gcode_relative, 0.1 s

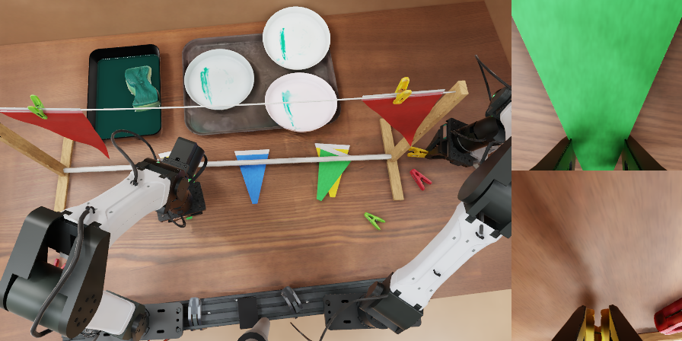R 351 -452 26, 5 34 -94, -97 23 3, 14. L 241 147 14, -1 0 -100, 22 -98 0, 29. Camera 50 -6 853, 32 -2 -95, -5 -100 0

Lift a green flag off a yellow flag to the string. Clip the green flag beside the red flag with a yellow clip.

T1 G91 G1 X0.6 Y-0.2 Z2.3 A-0.2 B-0.1 C0.0 S0.0
T2 G91 G1 X-6.5 Y-1.9 Z0.8 A0.0 B-0.1 C0.0 S13.3
